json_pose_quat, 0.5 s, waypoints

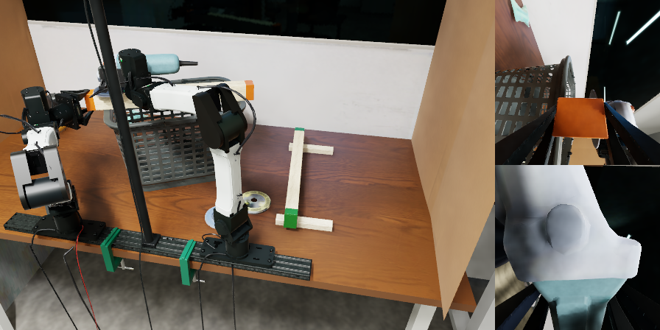R 331 137 405, 90 43 1, -2 2 100, 62. L 274 272 306, 95 -32 -1, 1 1 100, 54. Camera -777 -413 853, 81 14 -56, 18 -98 1
{"right": {"position": [0.331, 0.137, 0.405], "rotation": [0.388, 0.366, 0.602, 0.595], "gripper": 0.062}, "left": {"position": [0.274, 0.272, 0.306], "rotation": [0.575, 0.574, 0.416, 0.408], "gripper": 0.054}}

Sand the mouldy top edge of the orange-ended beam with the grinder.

{"right": {"position": [0.326, 0.131, 0.452], "rotation": [0.383, 0.353, 0.600, 0.607], "gripper": 0.021}, "left": {"gripper": 0.014}}
